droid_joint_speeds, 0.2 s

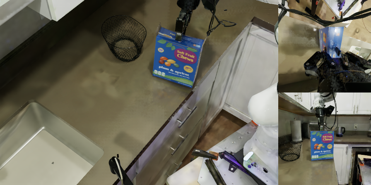R joints -22 -10 20 -126 20 106 -42, 451 59 215, -17 26 -95, -52 79 32, 44. Camera -263 732 1202, 48 -33 -81, -56 -83 0

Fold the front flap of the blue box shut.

[0.00, -0.01, -0.01, 0.00, 0.00, 0.00, 0.00, 0.49]
